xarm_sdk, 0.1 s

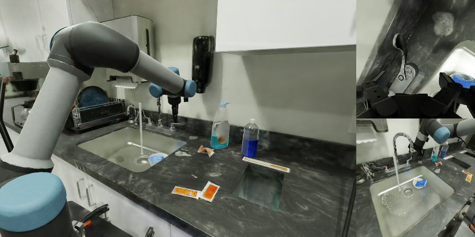R 759 140 119, 31 13 -94, -80 -50 -33, 85. Camera -90 -431 413, 80 53 -28, 55 -84 -1
arm.set_servo_cartesian([759.0, 139.5, 118.6, -160.6, -3.0, -59.2])
arm.set_gripper_position(849)

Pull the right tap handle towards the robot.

arm.set_servo_cartesian([765.5, 144.1, 93.0, -162.3, -1.5, -63.3])
arm.set_gripper_position(850)
